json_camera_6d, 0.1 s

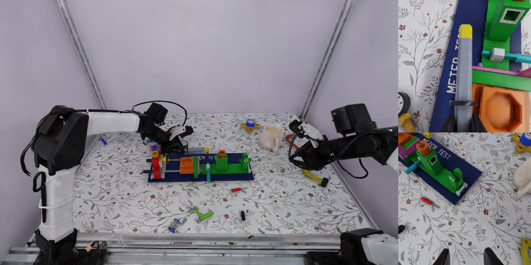R 310 76 610, -42 25 87, 76 -43 49, 33. L -72 74 797, 67 49 55, 15 64 -76, 16. Camera 660, -2 -77 -64
{"right": {"position": [0.310, 0.076, 0.610], "rotation": [-0.495, -0.869, 0.008, 0.759, -0.428, 0.490], "gripper": 0.033}, "left": {"position": [-0.072, 0.074, 0.797], "rotation": [0.725, -0.592, -0.351, 0.153, 0.636, -0.757], "gripper": 0.016}}

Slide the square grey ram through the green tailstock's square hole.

{"right": {"position": [0.310, 0.076, 0.610], "rotation": [-0.496, -0.869, 0.007, 0.759, -0.429, 0.490], "gripper": 0.032}, "left": {"position": [-0.067, 0.083, 0.772], "rotation": [0.696, -0.569, -0.437, 0.059, 0.653, -0.755], "gripper": 0.000}}
